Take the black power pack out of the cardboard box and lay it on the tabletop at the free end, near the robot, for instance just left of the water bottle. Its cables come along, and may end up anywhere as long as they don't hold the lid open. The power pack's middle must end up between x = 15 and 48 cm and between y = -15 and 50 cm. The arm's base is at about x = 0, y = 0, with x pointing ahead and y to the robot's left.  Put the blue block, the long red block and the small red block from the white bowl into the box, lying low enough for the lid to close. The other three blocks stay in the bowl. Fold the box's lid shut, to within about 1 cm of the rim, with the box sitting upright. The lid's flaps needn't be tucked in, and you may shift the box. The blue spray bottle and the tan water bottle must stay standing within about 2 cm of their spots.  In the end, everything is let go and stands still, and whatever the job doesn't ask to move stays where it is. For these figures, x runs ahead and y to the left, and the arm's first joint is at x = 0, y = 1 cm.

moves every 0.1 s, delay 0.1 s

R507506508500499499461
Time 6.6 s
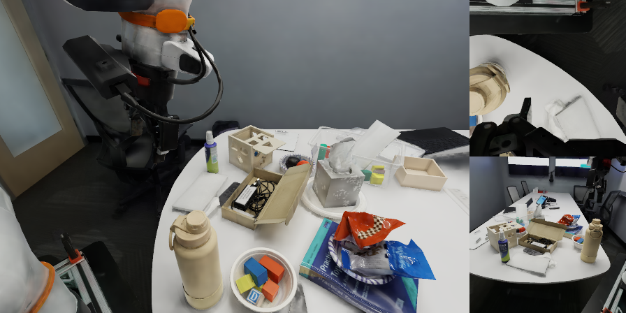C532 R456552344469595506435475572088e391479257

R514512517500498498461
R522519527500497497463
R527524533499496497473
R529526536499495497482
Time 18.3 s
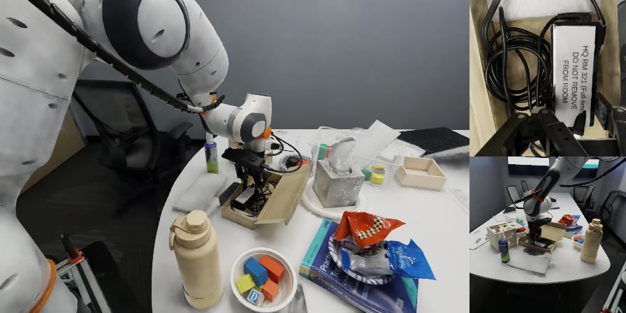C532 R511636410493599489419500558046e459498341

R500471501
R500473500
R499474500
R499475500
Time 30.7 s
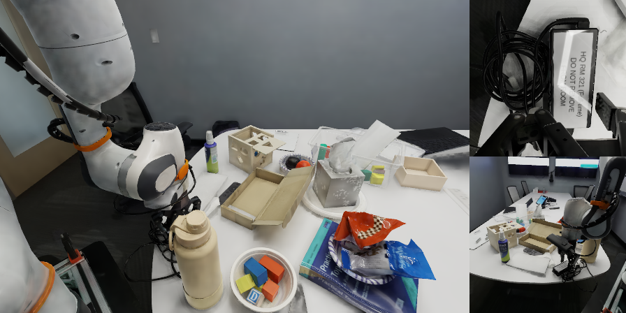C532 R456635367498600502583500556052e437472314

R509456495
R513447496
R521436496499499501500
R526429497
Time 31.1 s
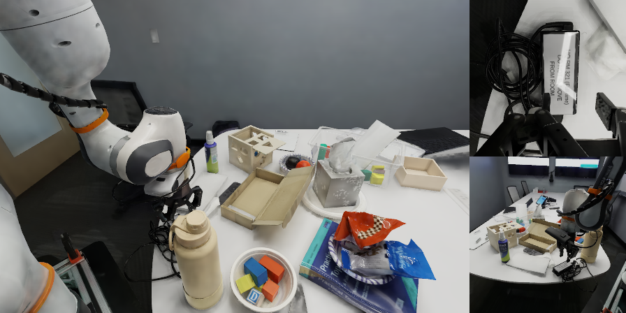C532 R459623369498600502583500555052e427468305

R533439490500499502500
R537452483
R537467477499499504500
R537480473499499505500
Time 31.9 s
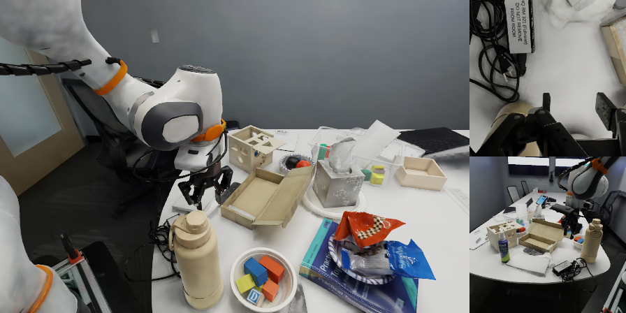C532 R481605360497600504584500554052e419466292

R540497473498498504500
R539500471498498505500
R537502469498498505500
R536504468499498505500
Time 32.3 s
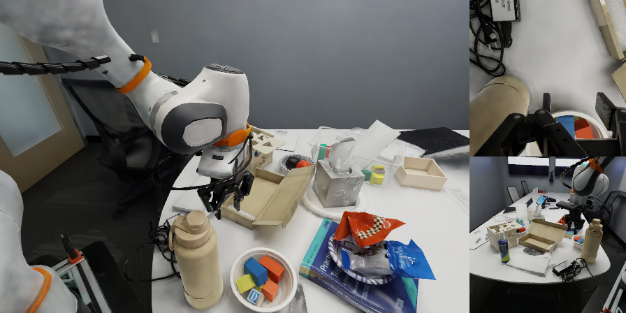C532 R494604352497600503585501553052e422466293

R533507465499497505500
R529509462499497505500
R526511460499497505500
R517508471499498504500
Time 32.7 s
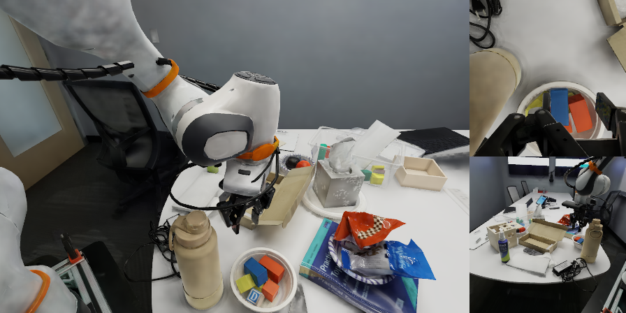C532 R504606342495600503585503553052e428467294

R514509474499498504500
R512510478499497504500
R511511478499497503500
R511510479500497503500
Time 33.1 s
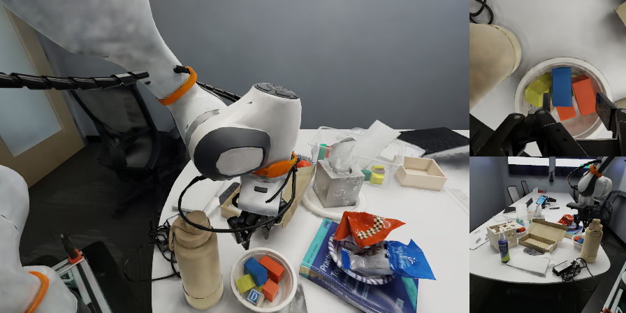C532 R509609333492600502585505553052e432467294

R510509482500498502500
R508506488
R505507493
R503508496500497501500
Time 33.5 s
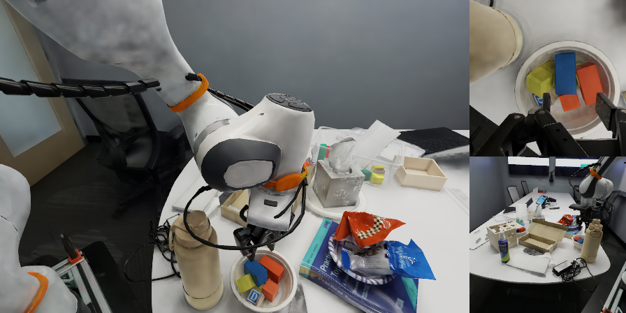C532 R511611329491600502585507552052e435468295

R502510496500497501500
R502511496
R503511495
R503511495
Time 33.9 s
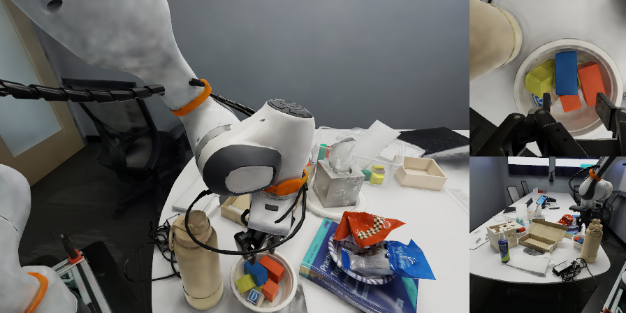C532 R511614329491600501585507553052e437468296

R502508496
R502505497
R502503497
R502501498
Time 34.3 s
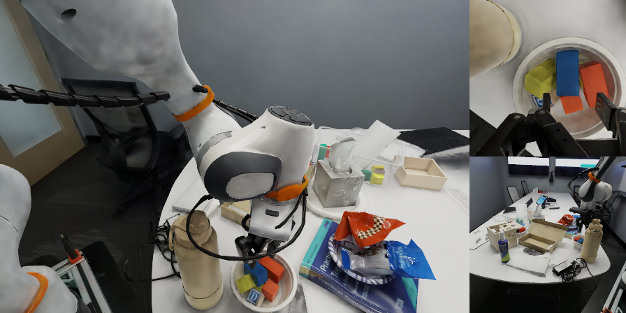C532 R512616328491600501585507553052e439469297

R502501498
R502500498
R501500498
hold
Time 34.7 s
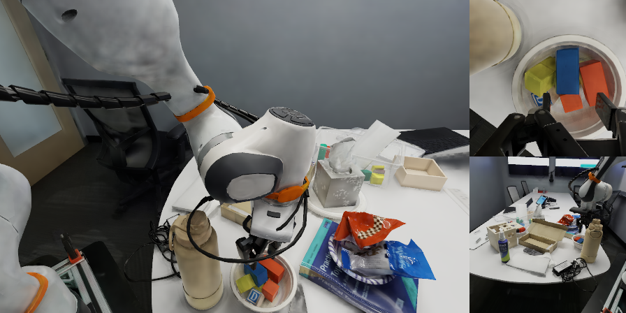C532 R512616327491600501584507554052e439469297

hold
R498500503
R498500503
R499500503
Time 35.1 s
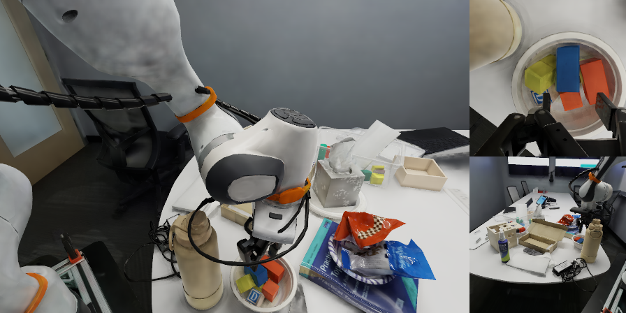C532 R512616327491600501583507555052e439469297

hold
hold
hold
hold
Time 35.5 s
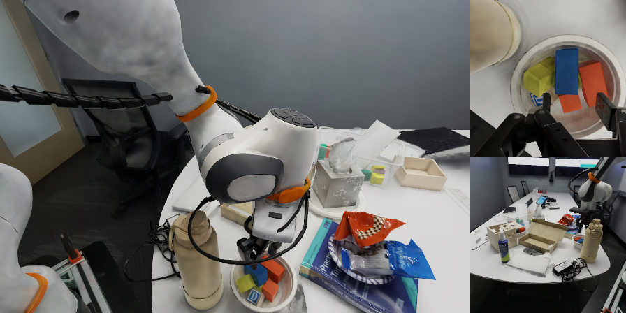C532 R512616328491600502583507555052e440469297

hold
R498508499500500501486
R497515499500500501486
R498517499500500500488
R499519500
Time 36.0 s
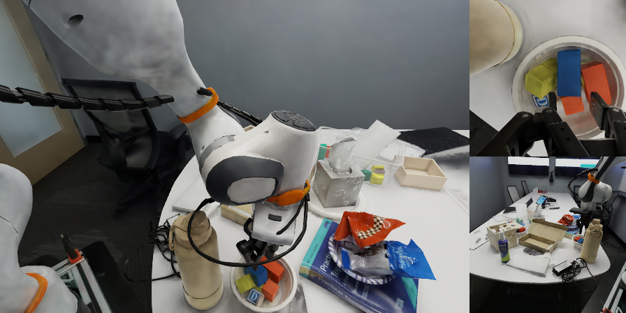C532 R511618328489599502583508555037e441469298

R500518501
R500516501
R500513501
R500511501
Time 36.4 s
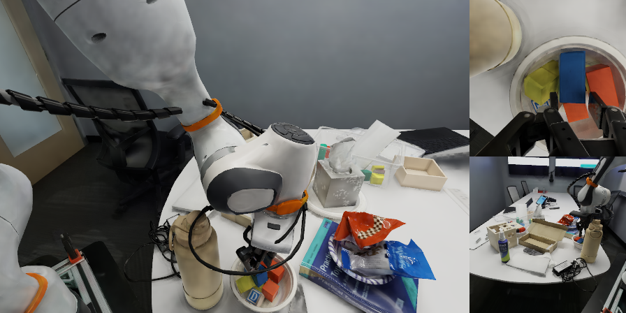C532 R511622327489599501583509554037e445471299

R500510501
R500510501
R500509501
R500507501
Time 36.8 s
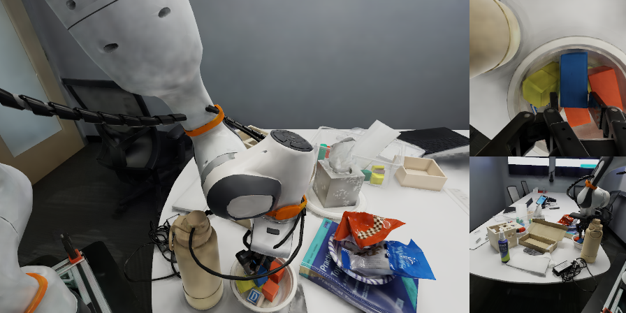C532 R511625327489599501583509554037e447471301

R500504501
R501502501
hold
hold
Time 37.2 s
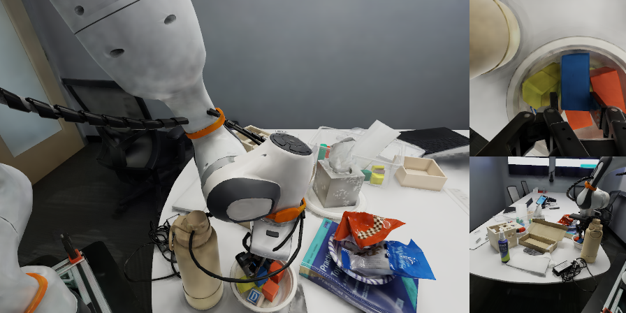C532 R511626327489599501583509554037e448472301

hold
hold
R497501500
R497500500
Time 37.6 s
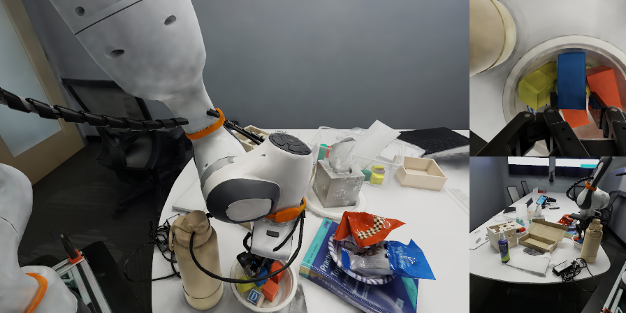C532 R511626328490600502584507554037e448472301

R498500501
hold
hold
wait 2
R499499500500500500463
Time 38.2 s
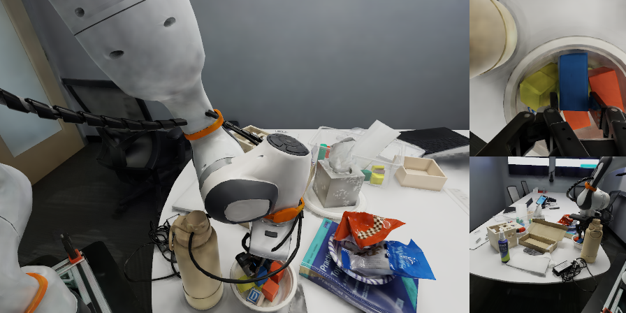C532 R511627328490600502583507555037e448472301

R499499499500500500463
R499499499500500500465
R500499499500500500472
R500499499500500500472
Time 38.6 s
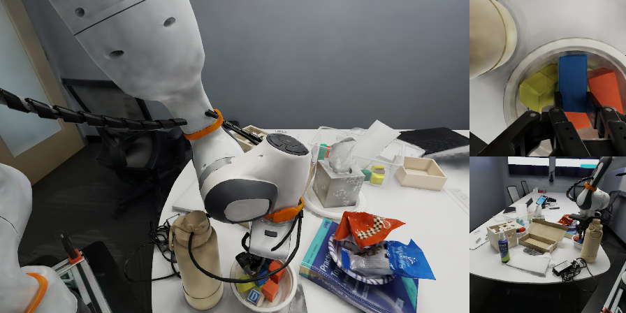C532 R511627328491600502583507555029e447472301

R500499499500500500472
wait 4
R500491499
R500484499
R499473500
R498465500
R496458504
R494454507
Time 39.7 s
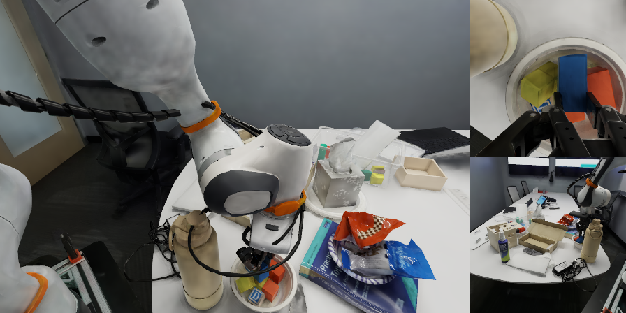C532 R512621329491600503583506555029e443470299

R495465506
R496477502
R497489498497501501490
R497497496497501502490
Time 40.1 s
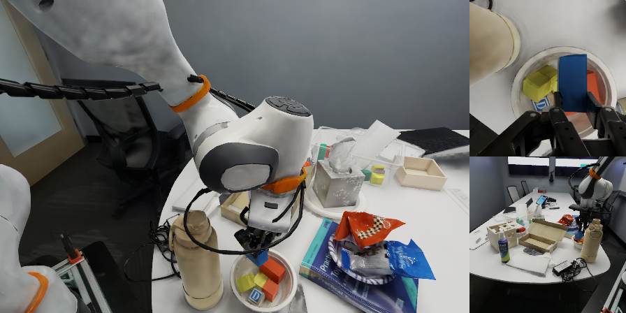C532 R511611331491600505583505556029e435468295

R498500496497501502490
R499500496497501501490
R501499497497501501490
R502499498
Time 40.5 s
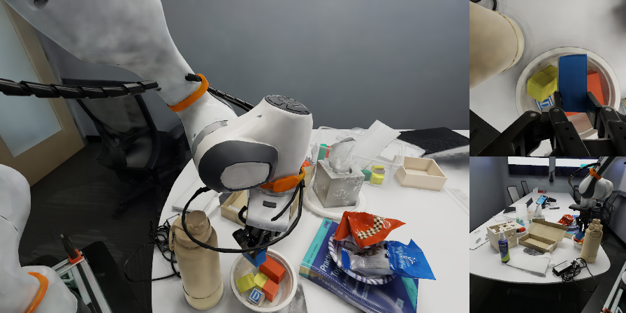C532 R510611331490599503583506555029e435468295

R502499500
R503498501
R503499501
R502500501
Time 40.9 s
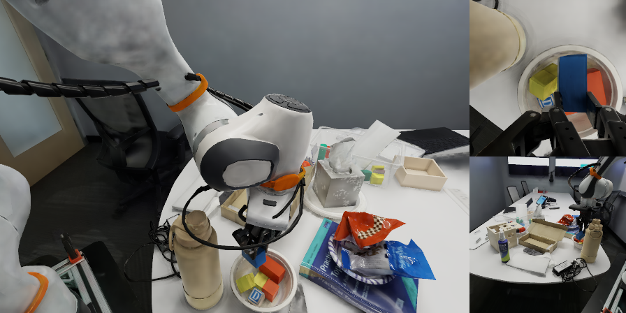C532 R510611330490599502583507555029e435468295

hold
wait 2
R502499511501497501490
R503496523502495502490
R505494536503491503490
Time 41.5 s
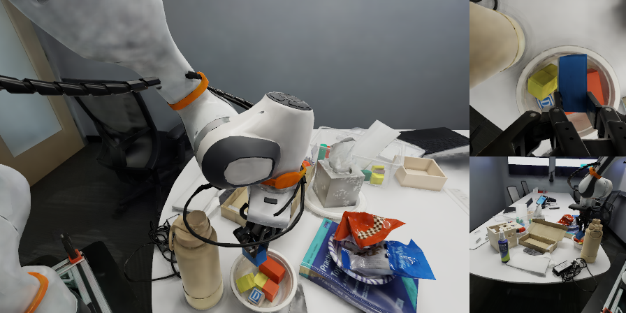C532 R510610332490599502583508556029e435468296

R506494546505489504490
R505496551506489505490
R505499553506488505490
R506501553506488505490
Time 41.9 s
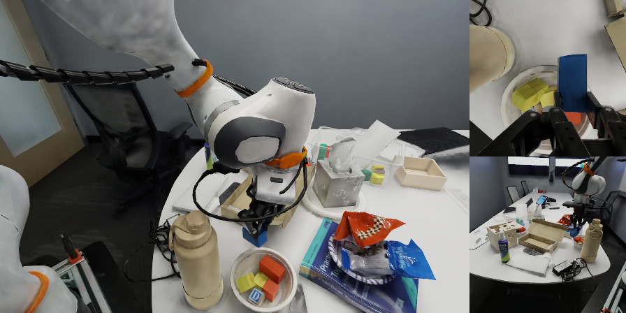C532 R511607342487599503577508563029e437469298

R506502553506487506490
R506504554507487506490
R507505555507487506490
R507506555507488506490
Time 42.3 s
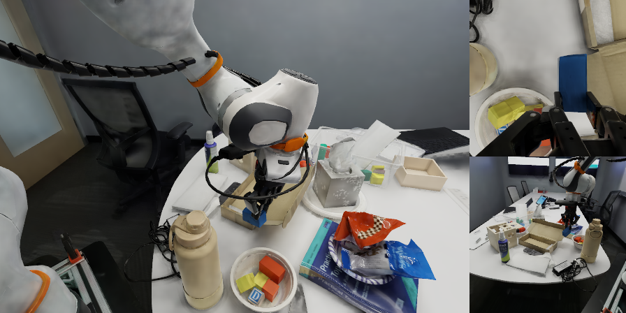C532 R513606356483598505569508572029e443471303

R507508555507488506490
R507509556507487506490
R507510556506487506490
R507510556506487506490
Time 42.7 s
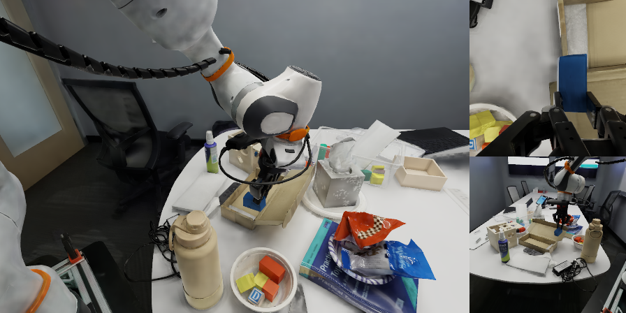C532 R514607371478597507560508580029e449474309

R508510557507488506490
R508510556507488506490
R508516554507487506490
R507521553507487506490
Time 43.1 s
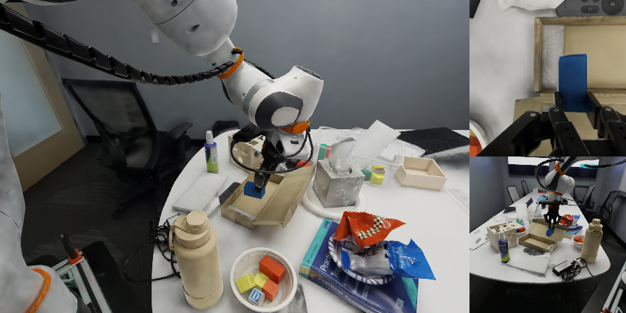C532 R516609385473596508550507586029e457480316

R506524548507488505490
R505532544507488506490
R505537539507488506490
R504535533506489505490
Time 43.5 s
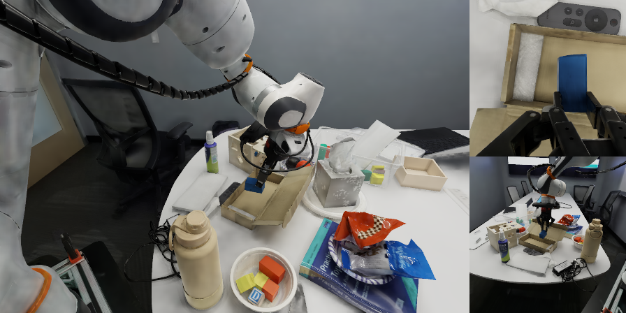C532 R517615397468594508540505592029e464488323

R503535529506490505490
R502532525505492504490
R501527522505493503490
R498523518504495502490
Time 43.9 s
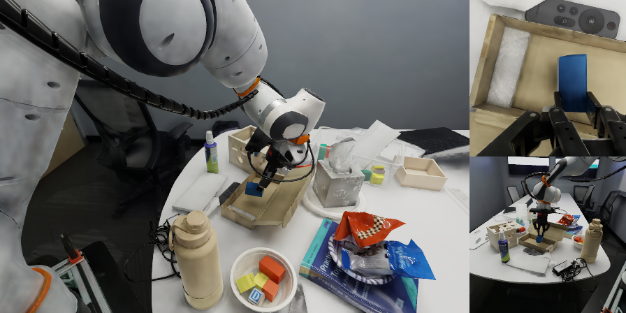C532 R518626403464593508531504595029e471496328

R496519515504496502490
R495515512503497501490
R496511511503498501490
R497510510503499500490
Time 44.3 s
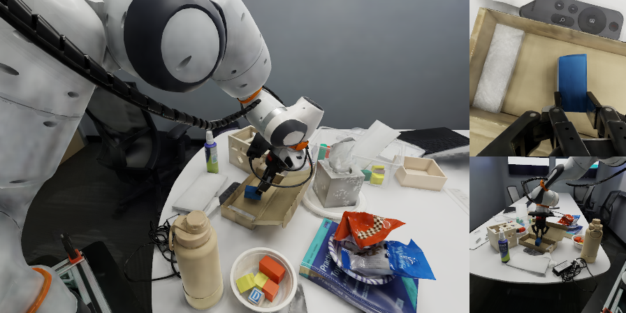C532 R517630405462592508529504596029e473500330

R497511510504499500490
R496512509504499500490
R496513510504499499490
R497512510504499499490
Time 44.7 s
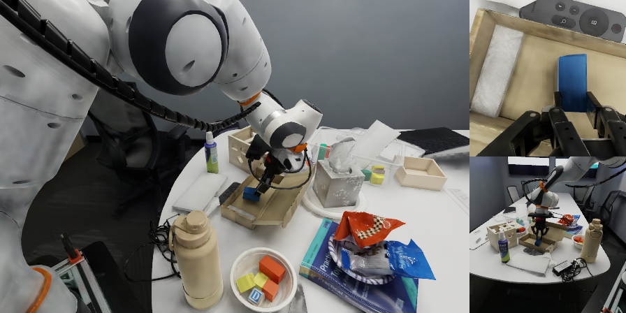C532 R516632405461592508528504596029e474501330

R499510510504500499490
R499508509504500499490
R501506509504500499490
R501505509503500498490
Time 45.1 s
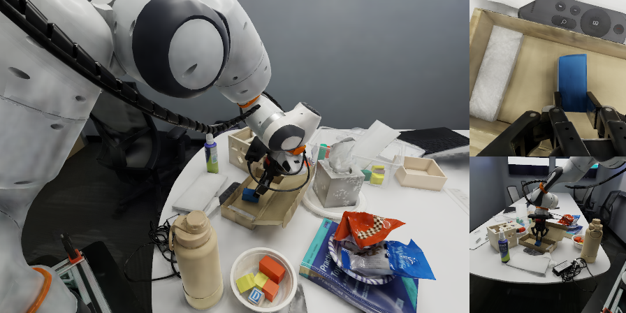C532 R515633405460592508528504596029e474502331

R501505509503499498490
R501505508503499498490
R500505506503499499490
R501504503
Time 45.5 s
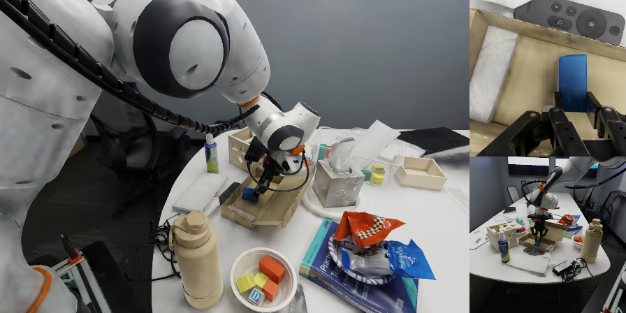C532 R515634407461592510528502596029e474502331

R502502500
R502501499
hold
hold
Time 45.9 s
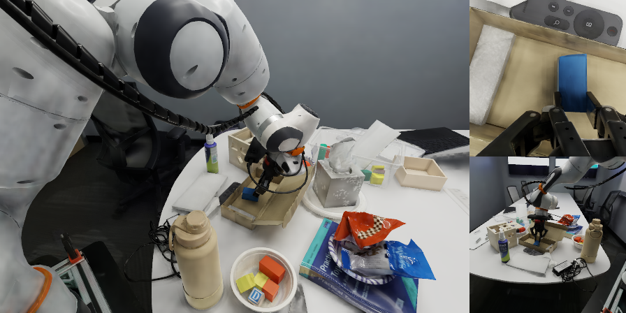C532 R515634408461592511527500596029e474503332

hold
hold
R501500499500501499538
R500500499500500500538
R500500499500500500538
